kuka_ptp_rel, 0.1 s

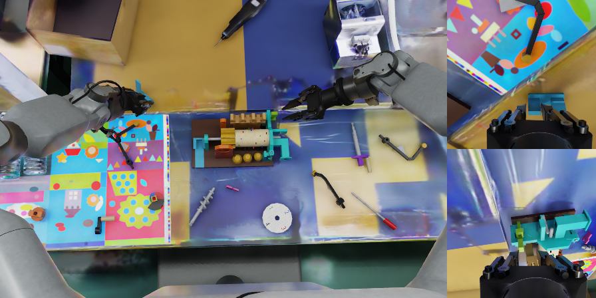R joints 23 49 -105 59 -109 -16 53, 513 -162 115, -3 71 -70, -99 6 10, 31. L joints 155 53 -65 -69 85 -2 -11, 593 237 43, 38 -34 -86, 67 74 1, 27. Camera 136 23 1135, 26 -1 -96, -3 -100 0

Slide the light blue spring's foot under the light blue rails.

R: PTP_REL {A1 0.16, A2 -0.41, A3 -0.07, A4 0.60, A5 0.63, A6 0.98, A7 -0.09}
R: GRIP(73.9)
L: PTP_REL {A1 -0.11, A2 0.03, A3 0.02, A4 -0.04, A5 0.07, A6 -0.02, A7 -0.13}
L: GRIP(0.0)
